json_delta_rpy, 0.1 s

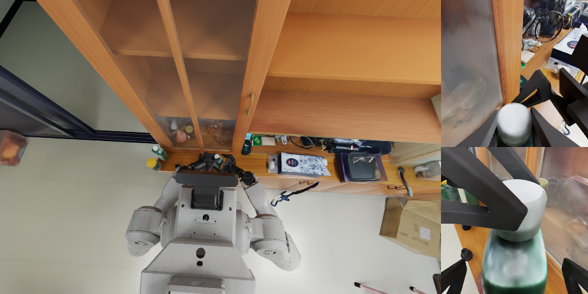R 362 -17 168, 51 81 -29, 85 -53 0, 89. L 368 -3 234, 57 -76 -32, -80 -60 0, 29. Camera 51 -44 1274, 34 2 -94, 6 -100 0

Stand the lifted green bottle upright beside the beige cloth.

{"right": {"position": {"x": -0.4, "y": -1.0, "z": -0.6}, "grip": 0.51}, "left": {"grip": 0.00}}
